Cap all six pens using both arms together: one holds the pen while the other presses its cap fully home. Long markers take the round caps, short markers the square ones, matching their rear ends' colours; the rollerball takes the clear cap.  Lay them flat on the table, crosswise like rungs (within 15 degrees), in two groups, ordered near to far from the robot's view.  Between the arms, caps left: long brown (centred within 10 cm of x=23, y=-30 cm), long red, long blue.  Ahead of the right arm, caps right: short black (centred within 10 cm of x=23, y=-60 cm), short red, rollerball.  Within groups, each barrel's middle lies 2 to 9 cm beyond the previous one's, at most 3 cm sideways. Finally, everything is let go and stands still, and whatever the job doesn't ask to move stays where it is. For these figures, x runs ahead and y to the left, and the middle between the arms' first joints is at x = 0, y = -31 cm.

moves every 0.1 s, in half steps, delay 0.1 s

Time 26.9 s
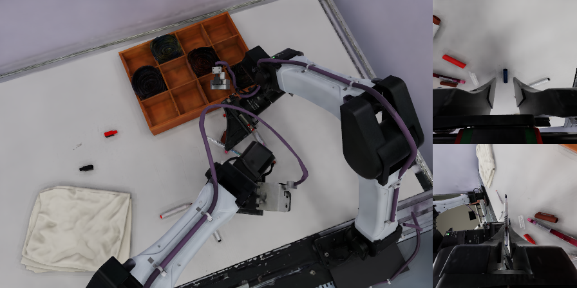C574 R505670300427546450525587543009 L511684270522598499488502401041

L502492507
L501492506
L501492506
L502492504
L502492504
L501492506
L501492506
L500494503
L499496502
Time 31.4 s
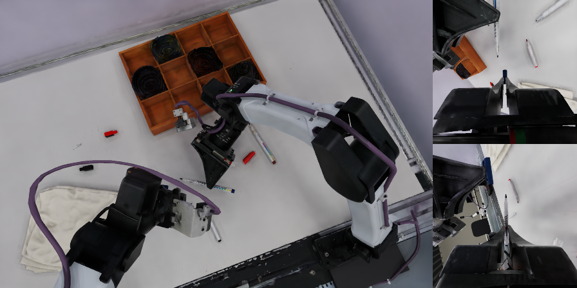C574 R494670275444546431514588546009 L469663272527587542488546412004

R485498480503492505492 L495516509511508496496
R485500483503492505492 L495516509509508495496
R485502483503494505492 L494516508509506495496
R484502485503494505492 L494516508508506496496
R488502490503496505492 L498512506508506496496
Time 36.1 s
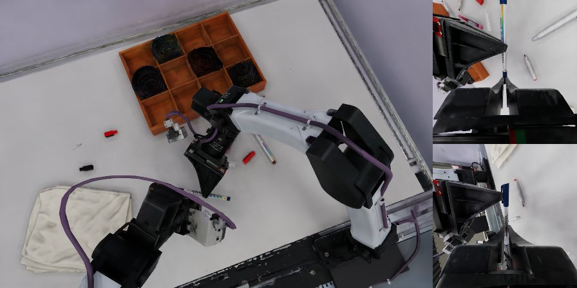C574 R491670270447545428509587548009 L478667270531583547486553416004

L516502500
L516502500
R498502503 L517502501497502500496
R495500503503500502492 L520500501498504499496
R495500503 L516500502
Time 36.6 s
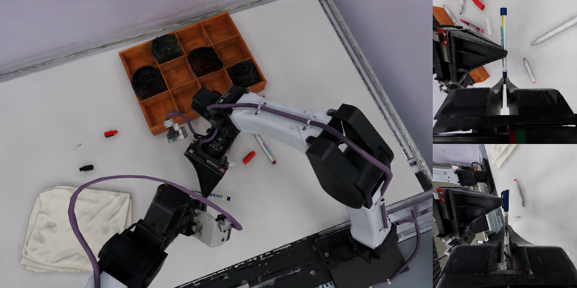C574 R491670270447545428509587548009 L480667270531583547486553416004

R495500503 L516500502
R495500503 L516500502
R495500503 L516500502
R495500503 L516500502
R495500503 L514500501
R495498503 L514498501
R493496502 L513496500
R493496502 L513496500
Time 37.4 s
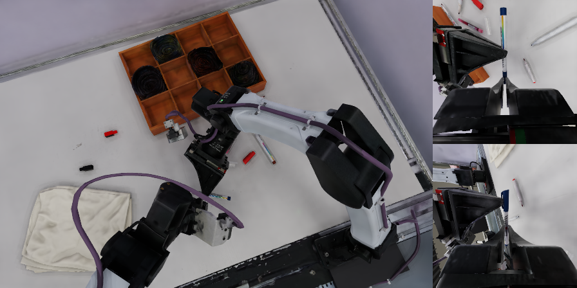C574 R492670270448546429510587549009 L480668270530583546486552416004

R494496501 L511496499
R494496501 L511496499
R494496501 L510496500
R494496501 L510496500
R494496501 L510496500
R494496501 L510496500
R494496501 L510496500
R494496501 L510496500
R496496502 L510496500
R496496502 L510496500
R496496502 L508496499
R496498502 L508496499
R496498502 L508498499
R496498502 L508498499
R496498502 L507498501
R496498502 L507498501
R488496506502500507492 L522496497501506493496
R483494509506500512492 L535492495500508490496
R477492512506500515492 L543490494501512486496
R472490513508500519492 L551488494501514483496
R470490515509500520492 L552488496499514482496
R469490516509500520492 L553486494499516482496
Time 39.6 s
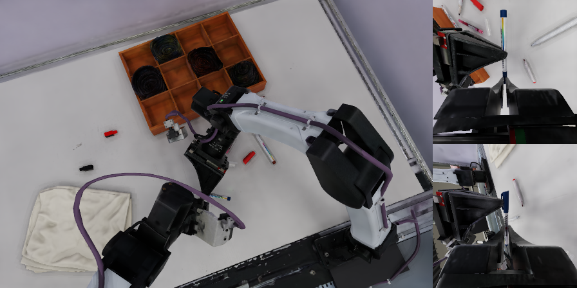C574 R491670270447546429510587549009 L481667270530583546485552416004

R469490516509500520492 L553486494499516482496
R469490516509500520492 L553486494501516480496
R477492512507500516492 L541490497501510486496
R483494509506500512492 L531494497500508490496
R485496509505500509492 L525494497500506490496
R489496507504500508492 L520496498501504493496
R492498504503500505492 L514498498501502496496
R495498503503500502492 L508500499500500497496
R499500502502500501492 L501502498500498500496
R500500500 L498502499
R503500500501500498492 L496502499500498503496
R504502498 L493504499499496504496
R504502498 L493504499
R504502498 L493504499
R504502498 L493504499
R504502498 L493504499
R504502498 L493504499
R504502498 L493504499
R504502498 L493504499
R504502498 L493504499
R504502498 L493504499
R504502498 L493504499
R504502498 L493504499
R504502498 L493504499
R504502498 L493504499
R503500500 L494502498499498502536
L496502499499498502536
R501500498 L494502498499498502529
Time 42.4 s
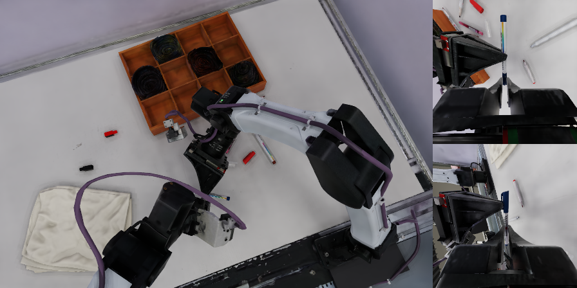C574 R490670271446545429508587549009 L484667269534583544483552416023

R513500493498500490492 L462508506501486511500
R517500491494500488492 L433498500499482517500
R519500492494500488492 L418482493501480518500
R519502492496500486492 L407468485499478520500
R519502492496500486492 L401460480501478521500
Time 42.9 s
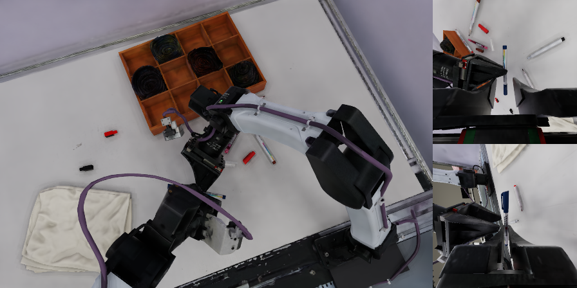C574 R489669271444544429505586550009 L489664267542581542481553417039

R519502492496500486492 L392470488494466521500
R519502492496500486492 L385490490485456519500
R518504494497500488492 L384512497475442516500
R517504495497500488492 L386524498470432512500
R512504497499500492492 L392528501468428508500
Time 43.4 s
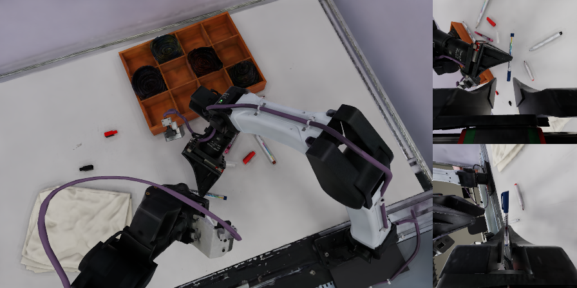C574 R490669270445544429507587549009 L483655267541580544490552415039

R510504500501500493492 L395536500468424508500
R504504501 L393538499467422507500
R503504502 L394536498467422507500
R500502503 L394532498468420508500
L396532496468422508500
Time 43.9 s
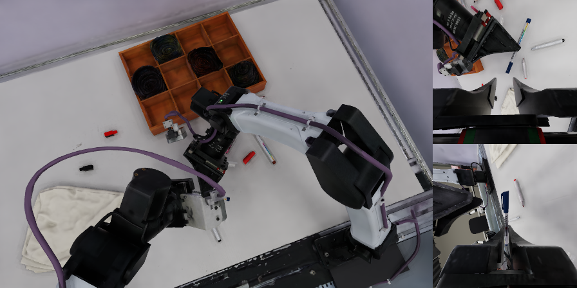C574 R491670270447546428510587548009 L477656269535583543520538410039

L398532493468422508500
L395532493468420508500
L397532492468420508500
L398530490470420509500
L398530487470420509500
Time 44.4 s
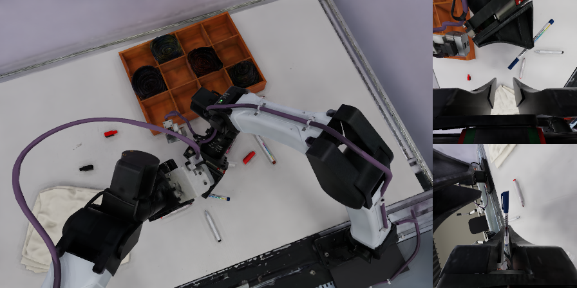C574 R491670270448546428510587548009 L472657272530586541550522416039

L398530487470420509500
L398530487470420509500
L398530487468420511500
L399530486468420511500
L400530484468420511500
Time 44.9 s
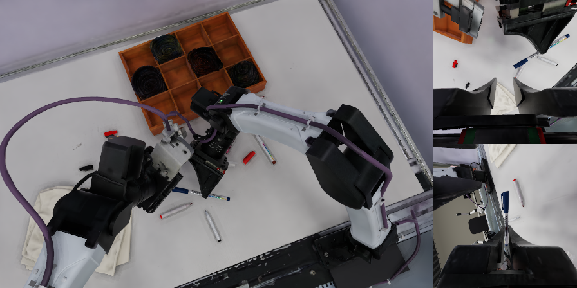C574 R491670270448546428510587548009 L467658274525589538575507435039

L400530481470420512500
L400530481470420512500
R495498506506496502492 L400528481470420512500
R492498514513494503492 L400528481469420513500
R483498525527488504492 L400528481469420513500
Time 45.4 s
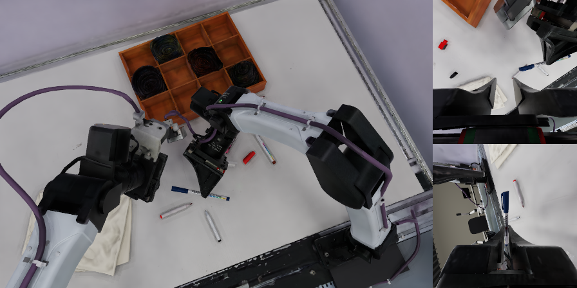C574 R490669271447547429509586550009 L462660277521591535592493462039

R483504530539482503492 L399530478469420513500
R482512532546476501492 L398532477469420513500
R483522530547474499492 L398532477468420515500
R488534528545472495492 L398530477468420515500
R490548528545474492492 L398530477468422515500
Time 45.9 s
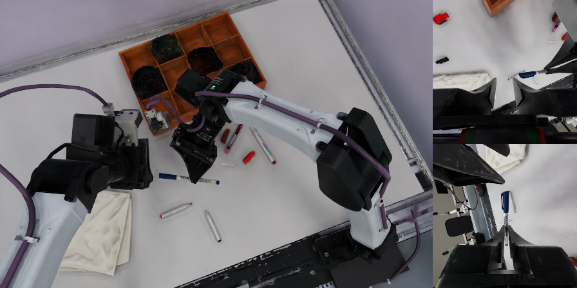C574 R484663279448560439498571571009 L457661280518594531598483496039

R491558531544474489492 L398532474468422515500
R491566534546474488492 L398532474468422515500
R487568536547474489492 L399534473466422517500
R486568540547474489492 L397534472466422517500
R486568540549472490492 L397534472466422517500
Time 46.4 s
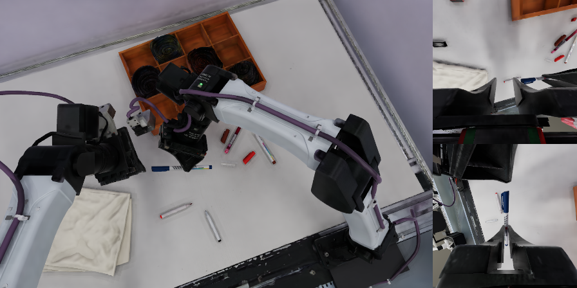C574 R480663285454575453488547587009 L452663283515595527593477530039

R481570543550472492492 L394534469466420517500
R481572543550472492492 L395534468466422517500
R475572547551474494492 L395536468466422517500
R470574550551474497492 L397536466463422517500
R468576553551474497492 L395538465463422517500
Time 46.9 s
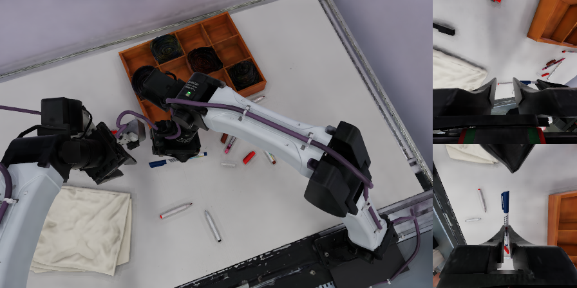C574 R477667291459586471476521595009 L446666286513596523575475561039

R473586543539480496492 L395540462463422517500
R483596530528484494492 L393540458463424517500
R491604518516490493492 L393540458463424517500
R498606509509492492492 L391540457463424517500
R498598506506494492492 L391542457461424517500
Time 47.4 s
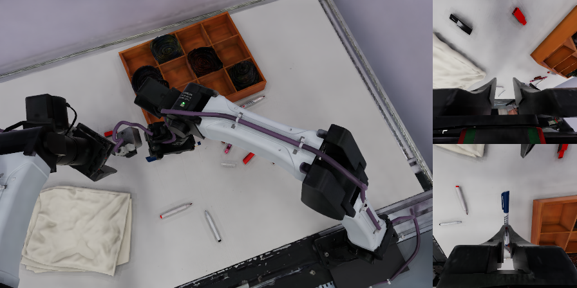C574 R473672297459590484468502595009 L438669290512597519549478584039

R498590503503494493492 L391544454461424517500
R496580502503496493492 L391544451461424517500
R498576499502496491492 L393544445461428517500
R502572497502496491492 L404538444462440518500
R505568497500496490492 L408536442462448518500
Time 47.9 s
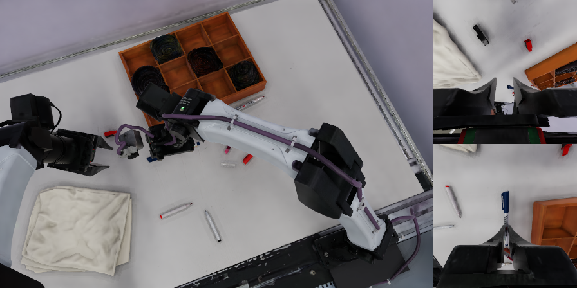C574 R472677298459590486467500595009 L430672293511598515517483597039

R505566494500496490492 L413536438464452520500
R505564494500496490492 L415536437464454520500
R504562495500496490492 L414536434464456520500
R507564495500496490492 L420536433464462520500
R507558495500496490492 L420536433464464520500
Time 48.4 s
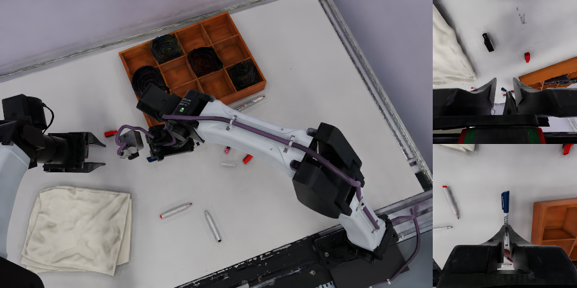C574 R472679298459590486467500595009 L426674294511598514499486599039

R507540495501496493492 L420536433464464520500
R498510499 L418534432464466520500
R495492503 L423532430464470520500
R496490502 L429530428465476521500
R499490502 L435528428465480521500
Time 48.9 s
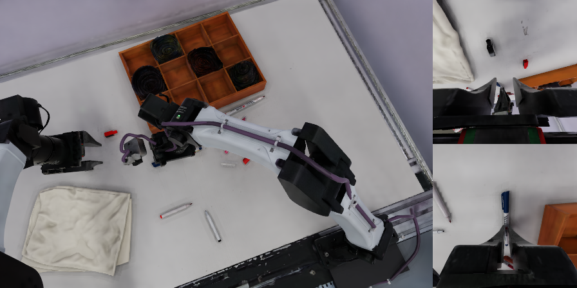C574 R473687297464592485465502594009 L423675295511599512489489599039

R499490502 L435528428465482521500
R499490502 L435528428467482522500
R500490500 L435528428467482522500
R500490500 L441526433468484521500
R500490500 L456524439472490519500
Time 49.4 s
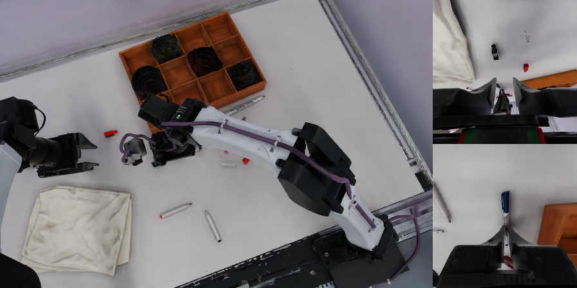C574 R473687297464592485465501594009 L420676293509599509484492598039

R500492500 L472522452478496515500
R500492500 L483516466483500515500
R500492500 L486510479488500511500
R500492500 L488504490495502509500
R500492500 L493502497498502506500
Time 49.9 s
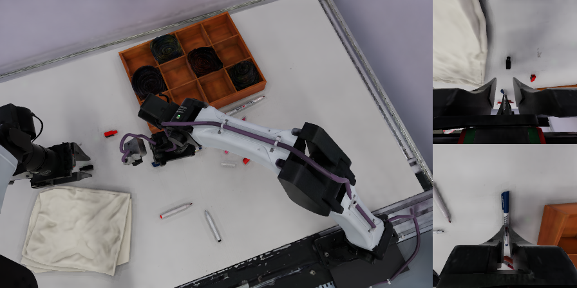C574 R473687297464592485465501594009 L416678286504600499480502598039

R500492500
R500492500
R500492500 L502500504
R500492500 L502500504
R500494500 L502500504
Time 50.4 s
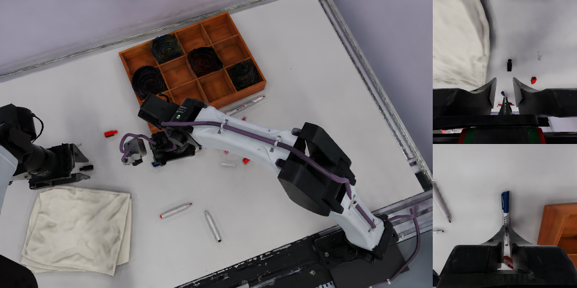C574 R473687297464592485465501594009 L415679285501600498480503598039

R500494500 L502500504
L502500504
L500500503
hold
hold
R501502498498500499524 L502500504
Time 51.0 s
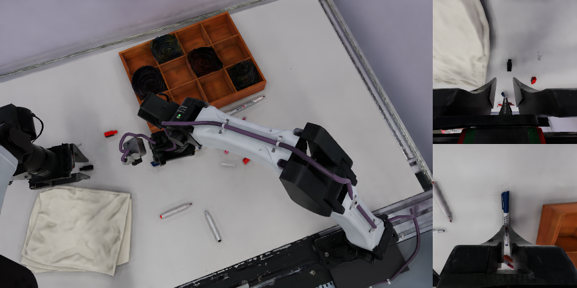C574 R473686297463592485465501594009 L415679285501600498480503598039

R500502500498500499524
R500500500499500502522
hold
hold
hold
